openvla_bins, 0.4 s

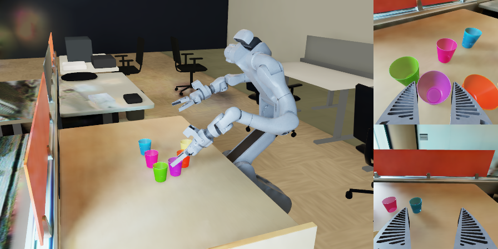R -64 -113 2135, -87 46 -19, -36 -32 88, 119. L -54 188 1760, -67 59 46, 32 -33 89, 85. Camera 864, 0 -94 -34

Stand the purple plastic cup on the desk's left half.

128 128 128 128 128 128 252 128 128 128 127 129 128 157
